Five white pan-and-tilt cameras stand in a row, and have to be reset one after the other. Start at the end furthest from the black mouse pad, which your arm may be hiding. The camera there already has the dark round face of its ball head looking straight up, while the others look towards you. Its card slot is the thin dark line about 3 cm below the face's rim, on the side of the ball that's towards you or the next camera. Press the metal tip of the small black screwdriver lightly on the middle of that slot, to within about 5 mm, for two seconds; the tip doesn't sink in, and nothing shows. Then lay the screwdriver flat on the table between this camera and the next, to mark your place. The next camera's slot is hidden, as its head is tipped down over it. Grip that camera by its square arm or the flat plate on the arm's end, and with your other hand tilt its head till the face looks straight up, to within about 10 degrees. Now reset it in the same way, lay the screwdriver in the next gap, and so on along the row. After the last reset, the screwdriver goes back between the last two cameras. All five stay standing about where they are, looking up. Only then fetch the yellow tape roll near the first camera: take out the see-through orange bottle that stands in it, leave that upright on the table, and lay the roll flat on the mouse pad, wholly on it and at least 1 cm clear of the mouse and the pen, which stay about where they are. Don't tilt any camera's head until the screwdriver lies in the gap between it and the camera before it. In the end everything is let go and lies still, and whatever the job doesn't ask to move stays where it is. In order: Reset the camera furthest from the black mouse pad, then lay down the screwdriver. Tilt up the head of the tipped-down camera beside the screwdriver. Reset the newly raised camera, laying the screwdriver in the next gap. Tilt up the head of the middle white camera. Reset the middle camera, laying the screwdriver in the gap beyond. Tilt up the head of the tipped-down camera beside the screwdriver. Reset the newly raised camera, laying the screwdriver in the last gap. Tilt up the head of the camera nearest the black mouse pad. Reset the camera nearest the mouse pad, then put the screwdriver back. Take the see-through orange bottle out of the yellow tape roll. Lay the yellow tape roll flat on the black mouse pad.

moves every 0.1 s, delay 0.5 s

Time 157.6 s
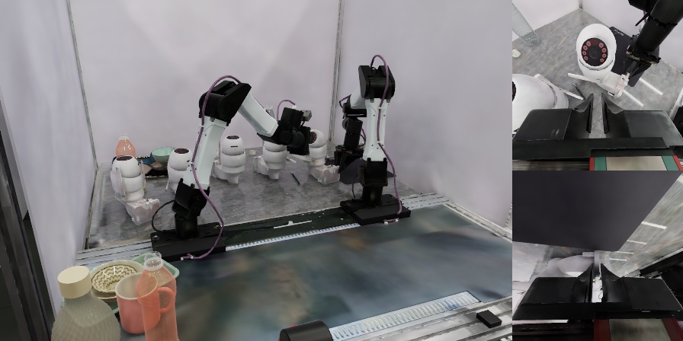C522 R580638594488598487555496417010 L546612589552529580585495447016

L500436516517499487500
L499437516517498487500
L498437516517498487500
L498440515516497488500
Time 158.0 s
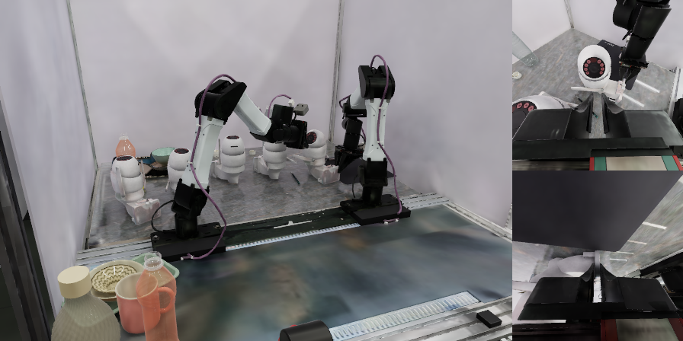C522 R580638594488598487555496417010 L546607592561522576579498438016

L498449511513498490500
L500460505510499492500
L500471502507499494500
L500485501504499496500
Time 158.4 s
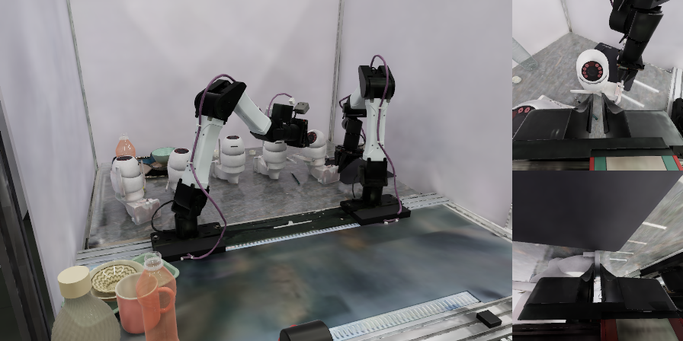C522 R580638594488598487555496417010 L547604593562518576578498437016

L500496501
L500504501
L500506501
L500507500
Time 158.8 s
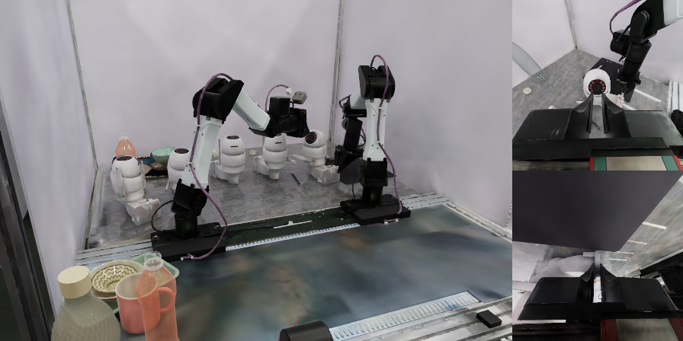C522 R580638594488598487555496417010 L546591596562505578579498438016

L500507500
L500507500
L500507500
L501507500
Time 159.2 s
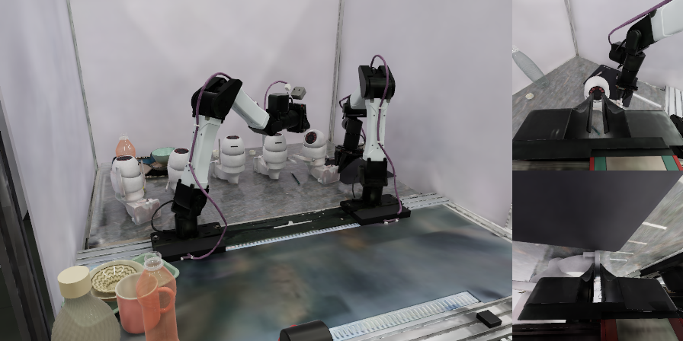C522 R580638594488598487555496417010 L546590596562502579579498438016

L501507500
L501506500
L501506499
L501506499
L501506499
L501506499
L513509515
L525512530498500502500
L530512537
L527514533497500502500
L518510524
L514501520500500500500
L508504513499500500500
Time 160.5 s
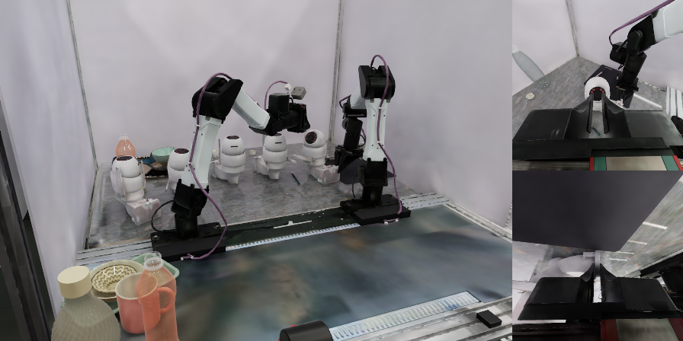C522 R580638594487598488555496416010 L551590601561502579579498439016

L503510507499500501500
L499518503497500502500
L498520501497500503500
L497529500495500505500
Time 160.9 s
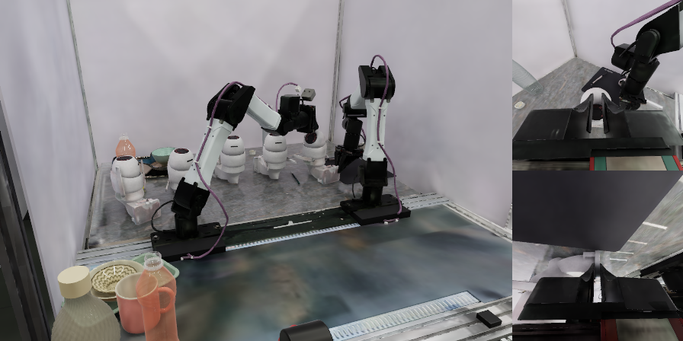C522 R580638594487598488555496416010 L558593609561503579579498439016

L496539498492500507500
L494550496490501509500
L493563495487501511500
L493562495487501511500
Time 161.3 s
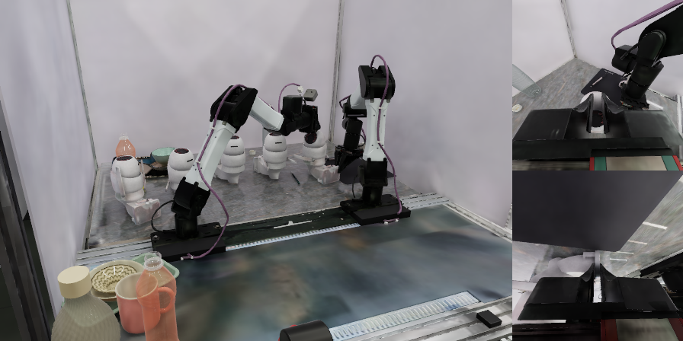C522 R580638594487598488555496416010 L559595610561504579579498439016

L493562495487500511500
L496561499487500511500
L499561504487500511500
L503560508487500511500
L505560510487500511500
L505560509487501511500
L505561509487501511500
